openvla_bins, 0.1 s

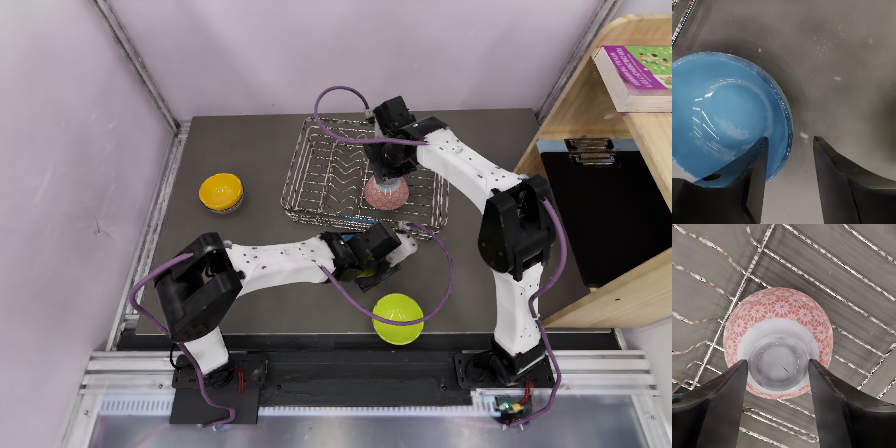R 129 -123 915, -13 1 99, 93 -33 13, 50. L 77 112 863, 40 10 91, 50 81 -30, 35. Camera 854, -4 -49 -87

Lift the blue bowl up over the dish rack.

128 130 132 128 128 128 20 129 128 128 129 128 128 102
